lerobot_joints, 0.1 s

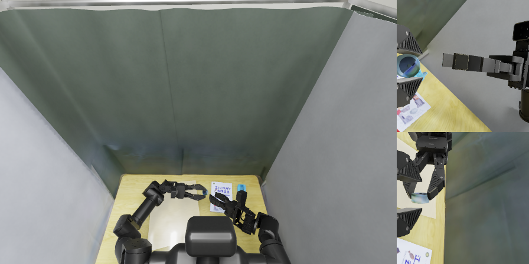R joints 19 -23 -4 -153 -74 58 -21, 365 -52 188, 66 63 -42, 45 -77 -45, 41. L joints -33 34 -45 -70 14 -52 -56, 401 2 149, -4 -99 -13, -70 12 -70, 36. Camera -64 20 1174, 69 2 -72, 1 -100 -1
{"right_j1.pos": 19.2, "right_j2.pos": -23.3, "right_j3.pos": -4.0, "right_j4.pos": -152.5, "right_j5.pos": -73.6, "right_j6.pos": 57.6, "right_j7.pos": -21.2, "right_grip.pos": 38, "left_j1.pos": -33.4, "left_j2.pos": 34.5, "left_j3.pos": -45.0, "left_j4.pos": -70.5, "left_j5.pos": 13.6, "left_j6.pos": -51.8, "left_j7.pos": -56.1, "left_grip.pos": 33}

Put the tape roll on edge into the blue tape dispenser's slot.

{"right_j1.pos": 17.6, "right_j2.pos": -23.0, "right_j3.pos": -2.4, "right_j4.pos": -150.9, "right_j5.pos": -72.5, "right_j6.pos": 57.2, "right_j7.pos": -20.3, "right_grip.pos": 37, "left_j1.pos": -35.2, "left_j2.pos": 31.7, "left_j3.pos": -44.2, "left_j4.pos": -64.5, "left_j5.pos": 14.8, "left_j6.pos": -57.4, "left_j7.pos": -59.0, "left_grip.pos": 22}
